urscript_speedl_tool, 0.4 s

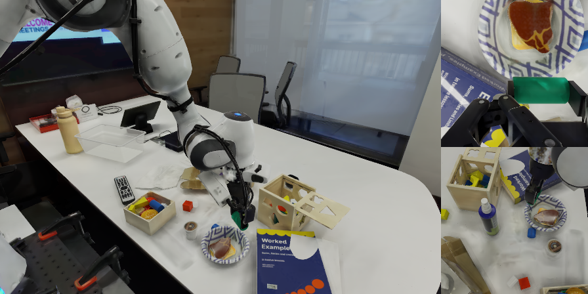R 49 556 619, 2 100 3, -45 -2 89, 60. Camera 669, -1 44 90, 100 1 0

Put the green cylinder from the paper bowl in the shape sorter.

speedl(in_tool([0.001, 0.000, 0.003, 0.00, 0.01, 0.00]), a=5)
rq_move(197)
